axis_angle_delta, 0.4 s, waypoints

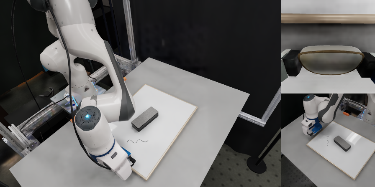R 464 -230 16, 1 0 -100, 100 -4 1, 53. Camera 781 -366 667, -48 53 -70, 79 61 -9

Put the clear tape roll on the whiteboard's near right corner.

position: 0.0 0.0 2.8; rotation: 0.73 -0.68 0.05 0.2; gripper: 4.0
